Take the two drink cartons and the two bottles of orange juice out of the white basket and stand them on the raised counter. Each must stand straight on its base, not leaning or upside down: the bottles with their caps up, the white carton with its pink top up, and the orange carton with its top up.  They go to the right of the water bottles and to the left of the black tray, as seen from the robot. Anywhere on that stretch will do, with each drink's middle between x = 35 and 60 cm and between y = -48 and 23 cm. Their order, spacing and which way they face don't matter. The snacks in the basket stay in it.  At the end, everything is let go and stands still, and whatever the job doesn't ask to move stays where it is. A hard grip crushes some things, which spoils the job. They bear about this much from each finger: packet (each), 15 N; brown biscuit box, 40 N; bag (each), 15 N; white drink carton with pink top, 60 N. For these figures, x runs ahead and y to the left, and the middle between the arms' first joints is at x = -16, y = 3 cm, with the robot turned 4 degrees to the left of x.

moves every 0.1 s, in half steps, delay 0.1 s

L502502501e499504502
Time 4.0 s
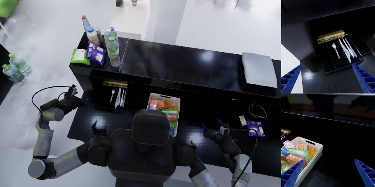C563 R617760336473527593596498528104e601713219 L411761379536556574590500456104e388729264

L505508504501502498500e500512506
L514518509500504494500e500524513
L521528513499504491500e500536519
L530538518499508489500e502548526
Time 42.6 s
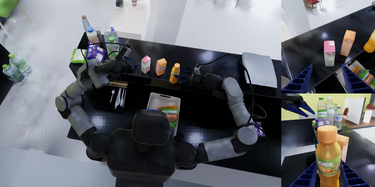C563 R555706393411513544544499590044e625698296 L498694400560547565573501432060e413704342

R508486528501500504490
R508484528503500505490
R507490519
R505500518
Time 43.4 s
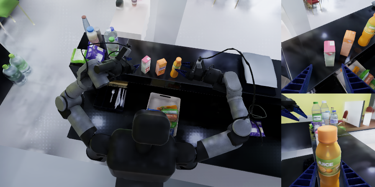C563 R557705402410509543543500590044e623700305 L498694400560547565573501432060e413704342

R504520520
R503524522
R506516514
R505516510
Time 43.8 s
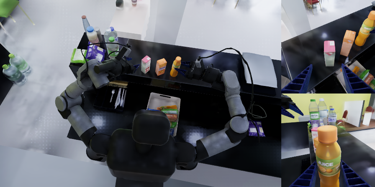C563 R557708405410509543543500590044e621702309 L498694400560547565573501432060e413704342

R503520509
R500518506
R501512503
R499506502499500504522
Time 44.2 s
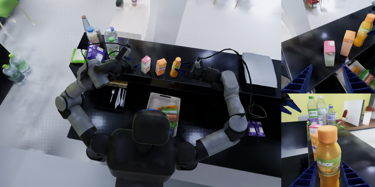C563 R558712407410510543544500590044e621703310 L498694400560547565573501432060e413704342

R499502502499500504522
R500502500499500502516
hold
hold
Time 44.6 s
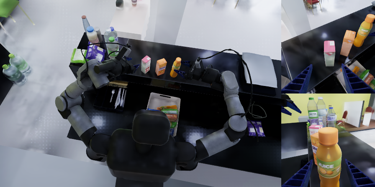C563 R558711407410508543543500590064e621704310 L498694400560547565573501432060e413704342

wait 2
R512494495
R522486490
R540468481499502497500
R550456470
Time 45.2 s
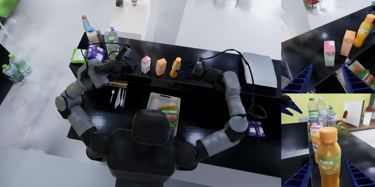C563 R561710405410509543543501590064e622703307 L498694400560547565573501432060e413704342

R541446450501512492500
R523446434498520487500
R500440414499520483500
R489442408498522480500
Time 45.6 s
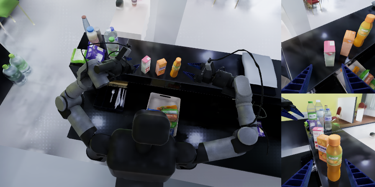C563 R569700394416516552553500585064e625697293 L498694400560547565573501432060e413704342

R488452427500516485500
R489466448501510490500
R495486477499506496500
R496490492
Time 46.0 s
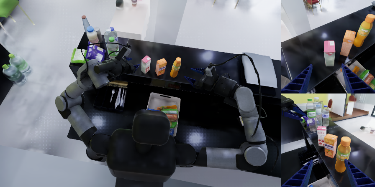C563 R568692382424524561562496579064e626693277 L498694400560547565573501432060e413704342

hold
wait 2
R499504502498500499500e499500502
R496522501496498494500e500500506
R491546501492496491500e501502511
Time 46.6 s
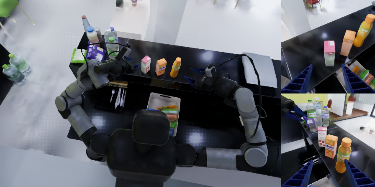C563 R567692381425525561562495578064e626693276 L498694400560547565573501432060e413704342

R487568500487496488500e500502515
R485586500483496480500e500502519
R484602497480494477500e500502525
R483616493477494474500e499502529
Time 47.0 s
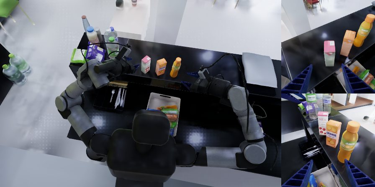C563 R565707382427539556560496580064e626693280 L498694400560547565573501432060e413704342

R490628486476494469500e498504531
R493634481477492465500e498504533
R499638477476492463500e497504537
R505638472477490461500e495504541
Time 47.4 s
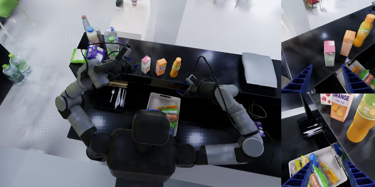C563 R564733379437563546556495583064e626694286 L498694400560547565573501432060e413704342

R514632471480490458500e494506540
R520626471483490455500e494506540
R524618470485490455500e491506541
R528608471489488456500e491508541
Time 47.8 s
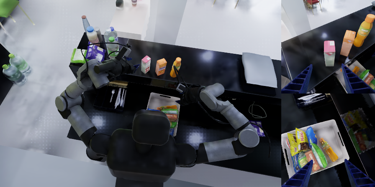C563 R568760374459585533548490587064e625695294 L498694400560547565573501432060e413704342

R530594478495486456500e489508541
R531584483499486458500e487508540
R526572490503486459500e487508542
R522558497506484462500e485510541
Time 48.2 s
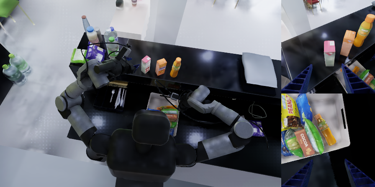C563 R575778371485595529536478591064e623697302 L498694400560547565573501432060e413704342

R514546502507482466500e485510539
R509538505510484470500e484510537
R499530508513484473500e485510535
R493522510516482478500e484510531
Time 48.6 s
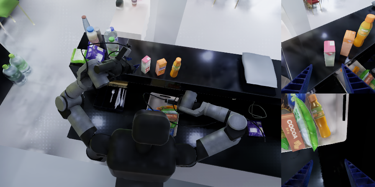C563 R578787374506593537516462591064e619699311 L498694400560547565573501432060e413704342

R486518512516482482500e485510527
R482514511515484486500e486508525
R476508509512484489500e486508523
R477504507511486491500e488506519
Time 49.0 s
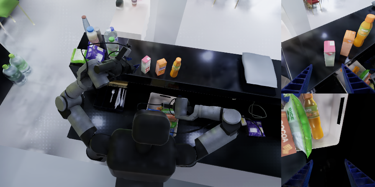C563 R575789377510587548503452587064e616700316 L498694400560547565573501432060e413704342

R477502507513488494500e491506516
R480502504509490497500e492504512
R485502501505492497500e496504507
R491502501e496502505
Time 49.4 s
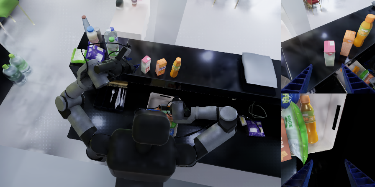C563 R571789378509583556494445583064e614701319 L498694400560547565573501432060e413704342

Re499502502
hold
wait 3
R501510504498500499500
R499520510494500500500
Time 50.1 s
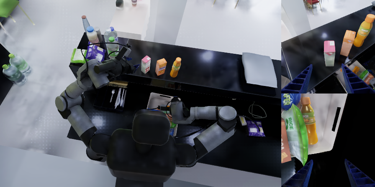C563 R570790378509582556493445583064e614702320 L498694400560547565573501432060e413704342

R498528512492500499500
R498528512492500499500
R499530510489500501500
R501528511491500501500
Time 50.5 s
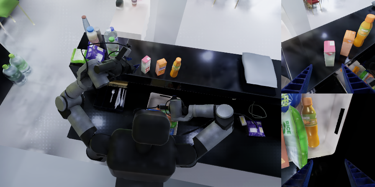C563 R569795381509585551492449586064e612704323 L498694400560547565573501432060e413704342

R501526511492500499500
R499528508492500499500
R498528512492502499500
R499528508490502499500
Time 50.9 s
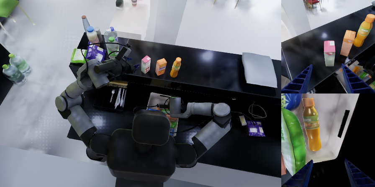C563 R569800383509588546492454589064e610706325 L498694400560547565573501432060e413704342

R499528510492500499500e494524513
R501528511492500499500e494526511
R499530508489502501500
R496526511491500501500
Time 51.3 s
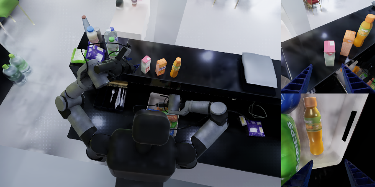C563 R568805385510591540492460591064e608710328 L498694400560547565573501432060e413704342

R498526514492500499500
R498528512492500499500
R499528510492502499500
R501528509492502499500
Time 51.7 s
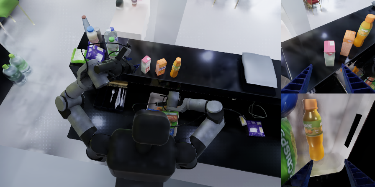C563 R568811387510593535492466594064e605712331 L498694400560547565573501432060e413704342

R502528507492500499500
R504530506494500500500
R503530503494500498500
R504528501494502498500
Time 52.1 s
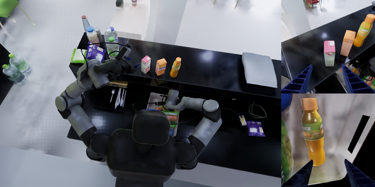C563 R568817389510595530491471595064e602716334 L498694400560547565573501432060e413704342

R505528497494502498500e494526504
R506530494494500498500e497526503
R505530491492500498500
R505528491492500499500
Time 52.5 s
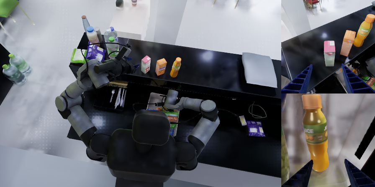C563 R569822388512596526491475596064e600720335 L498694400560547565573501432060e413704342

R506530489492500499500
R505524491
R504524495
R506528500
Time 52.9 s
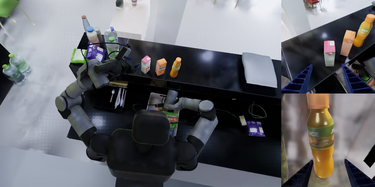C563 R569827387512597522491479597064e599723336 L498694400560547565573501432060e413704342

R504522499
R502516501
R501516503
R502512501498500499466
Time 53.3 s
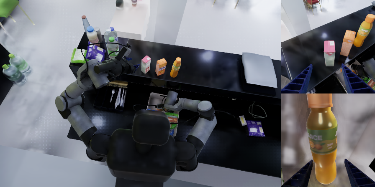C563 R570831387512597522491479597064e598725336 L498694400560547565573501432060e413704342

R503506499498500499466
R502500501500500500478e505508497
R502500501500500500485e506508496
R501500498500502500485
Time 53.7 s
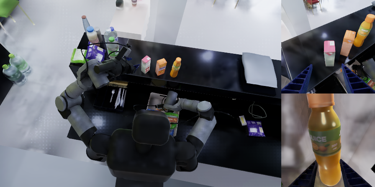C563 R570832388512597522491479597046e598726336 L498694400560547565573501432060e413704342

R501500498500500500485
R499492502
R498484506502500501490
R498462514510500503490
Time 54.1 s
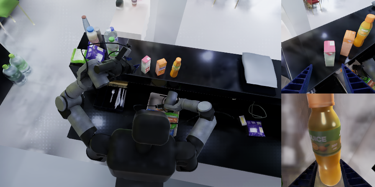C563 R570831387512597522491479597046e599726335 L498694400560547565573501432060e413704342

R498446518513500504490
R496426518518500508490
R495414517524500512490
R493410515525500512490
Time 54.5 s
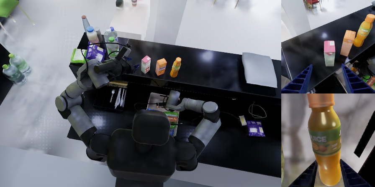C563 R570820390509595532493469595046e604720332 L498694400560547565573501432060e413704342

R492410512525500514490
R493432510520500511490
R496452507515500507490
R495478503505500504490
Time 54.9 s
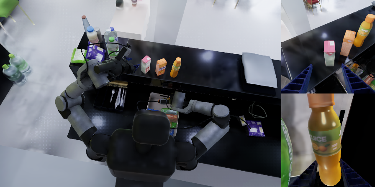C563 R570805392502589545496455589046e612713325 L498694400560547565573501432060e413704342

R498488506
R498494506
R498494506
R498494506
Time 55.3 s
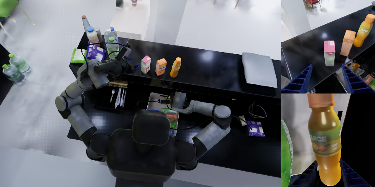C563 R570803392501589546497454589046e613712324 L498694400560547565573501432060e413704342

R498494506
R499498504
hold
hold
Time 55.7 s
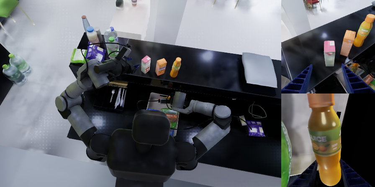C563 R569803392501589546497454589046e613712324 L498694400560547565573501432060e413704342

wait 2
R501490490500500506490
R500482481501500511490
R498464461500502521490
R492450447498504531490
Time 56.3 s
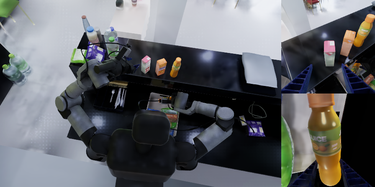C563 R570800390496588547500453588046e616710319 L498694400560547565573501432060e413704342

R496436440501504536490
R491434436500504538490
R494434435500504538490
R493434437500504538490
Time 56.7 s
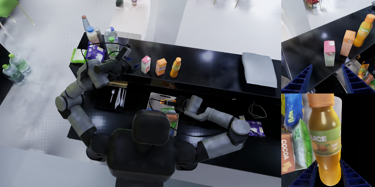C563 R569787378475585547515456588046e625702300 L498694400560547565573501432060e413704342

R497434438499506537490
R496434440500506540490
R500430460500506538490
R505428477499506537490
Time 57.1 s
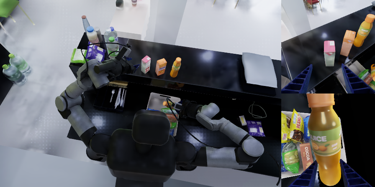C563 R567774365453575547529463588046e627696278 L498694400560547565573501432060e413704342

R510420507500508538490
R517418524500508538490
R519416533500508538490
R520416536500508538490
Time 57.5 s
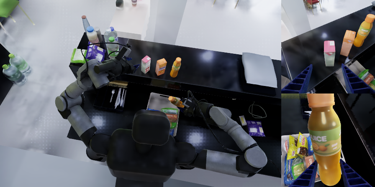C563 R569757365436560548541474587046e627695269 L498694400560547565573501432060e413704342

R518418535500508538490
R518418535500506538490
R516418535500506538490
R518416535500506538490
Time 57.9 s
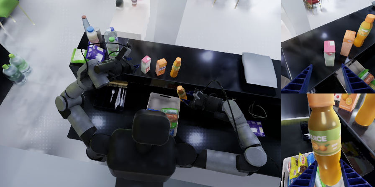C563 R572740372424540551551488585046e627696271 L498694400560547565573501432060e413704342

R517422539500506534490
R519426546498506531490
R519434559498504525490
R522440570500504519490
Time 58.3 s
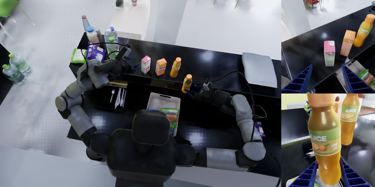C563 R575724381418522553555501584046e628697277 L498694400560547565573501432060e413704342

R516460555501502511490
R511478537502502507490
R508484528
R507488525501502504490
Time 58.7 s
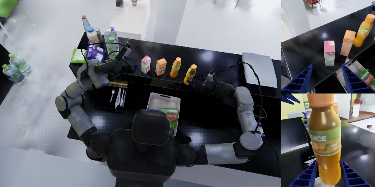C563 R577718390418516555556505583046e627696287 L498694400560547565573501432060e413704342

R506486527
R503490518
R505500518499500504490
R504506520
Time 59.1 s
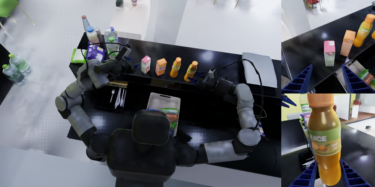C563 R578716395418514555556506583046e626697291 L498694400560547565573501432060e413704342

R507514525
R506510521
R504512520
R504516520
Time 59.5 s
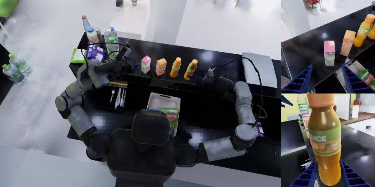C563 R579718399417514555556506583046e625698296 L498694400560547565573501432060e413704342

R504520520
R505512512
R504512508
R504516508
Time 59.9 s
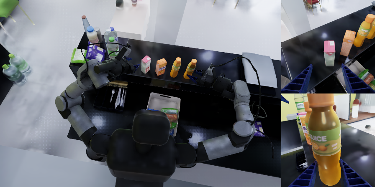C563 R580721402418514555556506583046e625699300 L498694400560547565573501432060e413704342

R500516506
R501510503
R500504500501500503520
R500502500501500503520
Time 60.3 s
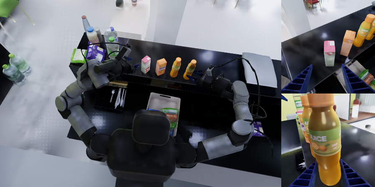C563 R580724403417513555556506583047e624700301 L498694400560547565573501432060e413704342

R500500500500500500515
hold
hold
hold
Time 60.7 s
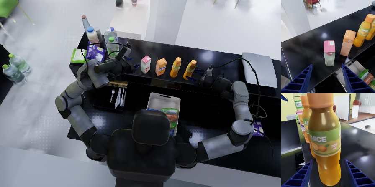C563 R580724403417513555556506583064e624700300 L498694400560547565573501432060e413704342

hold
R510492495
R519484487
R538470474500502500500
R548460463500504500500
R539452450500516500500
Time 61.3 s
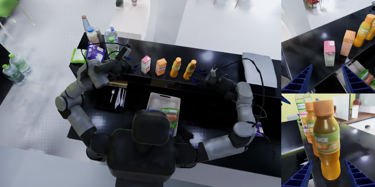C563 R585720399418513555557507582064e625699296 L498694400560547565573501432060e413704342

R519450439500524500500
R499460443502520501500
R490472459503514499500
R490490478501506498500
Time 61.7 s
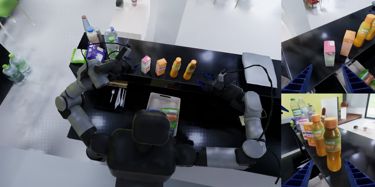C563 R590711388428513568569507572064e628696277 L498694400560547565573501432060e413704342

R492494491
hold
hold
hold
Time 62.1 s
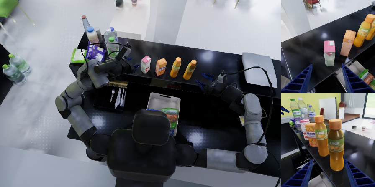C563 R589710387428513568570507572064e628696274 L498694400560547565573501432060e413704342

hold
hold
hold
hold
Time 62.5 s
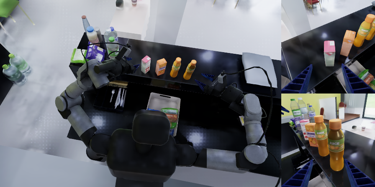C563 R589710387428513568570506572064e628696274 L498694400560547565573501432060e413704342

hold
hold
hold
hold
